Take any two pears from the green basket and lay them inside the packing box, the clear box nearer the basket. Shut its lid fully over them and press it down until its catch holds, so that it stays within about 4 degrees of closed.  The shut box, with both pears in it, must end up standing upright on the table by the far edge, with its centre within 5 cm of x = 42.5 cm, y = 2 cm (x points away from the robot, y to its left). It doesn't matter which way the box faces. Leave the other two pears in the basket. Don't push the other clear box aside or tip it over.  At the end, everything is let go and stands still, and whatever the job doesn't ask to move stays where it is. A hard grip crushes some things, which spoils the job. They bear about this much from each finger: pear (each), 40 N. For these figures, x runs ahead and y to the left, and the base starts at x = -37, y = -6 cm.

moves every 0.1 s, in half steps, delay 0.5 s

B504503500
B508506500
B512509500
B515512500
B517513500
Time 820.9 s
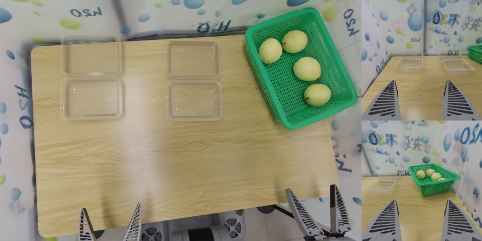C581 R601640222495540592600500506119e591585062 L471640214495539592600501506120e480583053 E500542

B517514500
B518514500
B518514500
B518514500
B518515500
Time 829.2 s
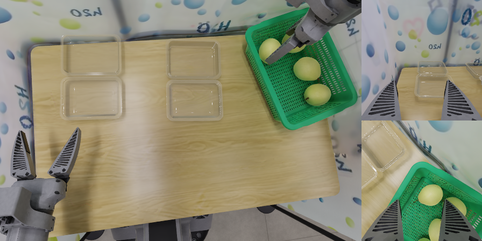C581 R589647324497600500560501580105e607563245 L433640260495539592600501505120e442583099 E500542

R507498517
R505504510
R508506507500500498500e494482506
R508506505e496478506
R503488516
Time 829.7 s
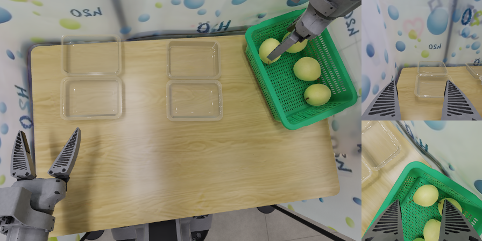C581 R591649327499600499559502581105e604560248 L433640260495539592600501505120e442583099 E500542

R501492510
R502496504
R502498504
R500498504
hold
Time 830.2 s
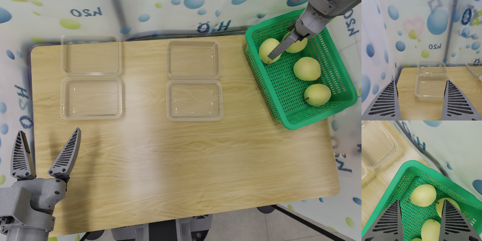C581 R592650329500600499558501581105e602558250 L433640260495539592600501505120e442583099 E500542

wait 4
R504526500
R506554500
R502564498
R500558496
R498538498
R496532498
R496530500e494504504
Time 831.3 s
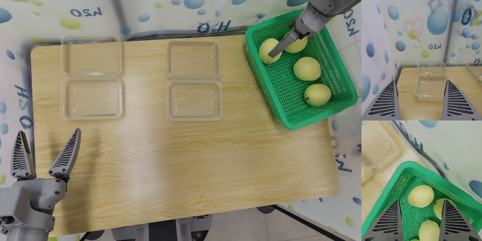C581 R593652330500600500559500581105e602559250 L433640260495539592600501505120e442583099 E500542

R496530498e494502504
R498514506
R498512504
R498518498
R498518498
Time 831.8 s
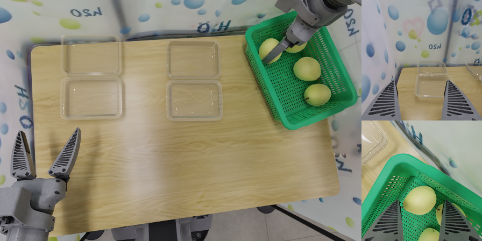C581 R594664329500600499559501581105e601564250 L433640260495539592600501505120e442583099 E500542

R496514500
R496514500
R496514500
R496512500
R496508502500498500495
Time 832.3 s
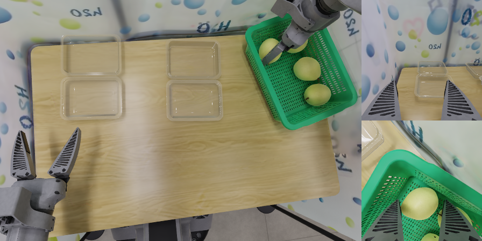C581 R594668329500600499559500581105e600565250 L433640260495539592600501505120e442583099 E500542

R496504502500498500495
R498502502500500500489
R500502500500500500489
R498502500500500500489
R498502500500500500495
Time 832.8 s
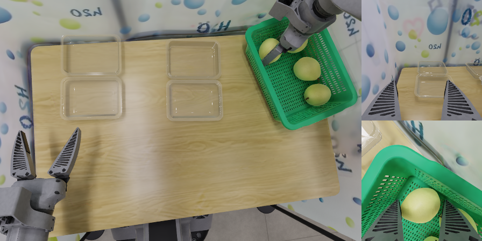C581 R594671329500600499559501581105e599567251 L433640260495539592600501505120e442583099 E500542

R500502500500500500495
R498502500500500500495
R498502500500500500505
hold
hold
